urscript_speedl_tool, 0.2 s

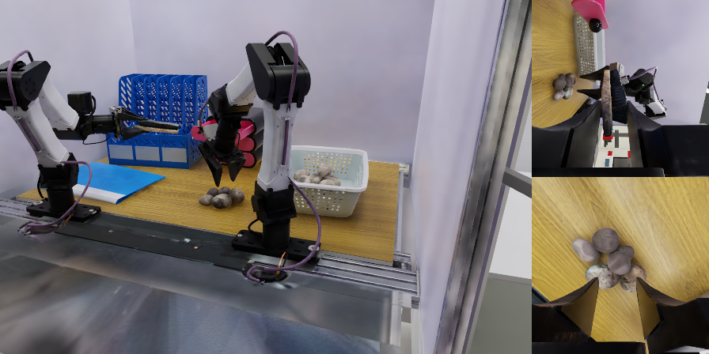R -120 416 1058, -26 90 35, 77 -3 64, 48. L -370 288 1177, 95 2 30, 1 -100 2, 32. Camera 493, 0 36 93, 100 0 0

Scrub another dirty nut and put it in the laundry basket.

speedl(in_tool([-0.025, 0.000, 0.093, 0.09, -0.34, 0.03]), a=5) # right
rq_move(110) # right
speedl(in_tool([0.000, 0.000, 0.000, 0.00, 0.00, 0.00]), a=5) # left
rq_move(255) # left
